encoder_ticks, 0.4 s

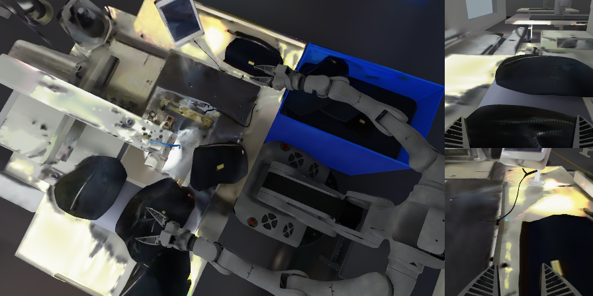R joints -73 -38 3 -99 41 -49 -4, 724 -411 40, 87 0 -49, 0 -100 1, 47. L joints 42 33 21 -63 -43 31 10, 874 417 95, 92 12 -38, 13 -99 0, 119. Camera 617 174 1462, 7 -14 -99, -91 -42 0
1217,1617,2085,924,2509,1487,2005,47,2528,2427,2285,1327,1562,2398,2163,119

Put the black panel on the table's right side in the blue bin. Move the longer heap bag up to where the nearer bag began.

1259,1627,2053,983,2490,1515,2020,48,2468,2399,2315,1451,1591,2344,2108,120
